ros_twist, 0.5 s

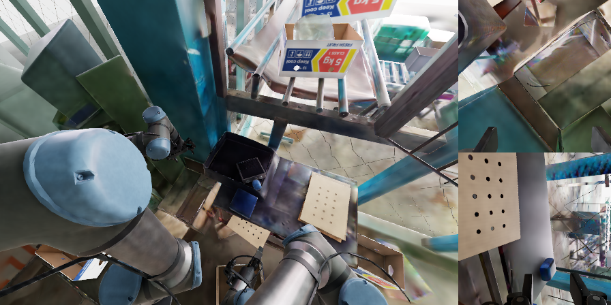R 119 -104 -129, 74 -45 -50, 43 -26 87, 39. L 507 295 71, 2 -12 -99, -52 85 -11, 88. Camera 69 3 778, 56 7 -83, 8 -100 -4

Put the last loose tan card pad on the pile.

right_twist: {linear: {x: 0.014, y: 0.008, z: -0.150}, angular: {x: -0.05, y: -0.06, z: 0.12}}
right_gripper: {position: 0.040}
left_twist: {linear: {x: 0.000, y: 0.000, z: 0.000}, angular: {x: 0.00, y: 0.00, z: 0.00}}
left_gripper: {position: 0.087}
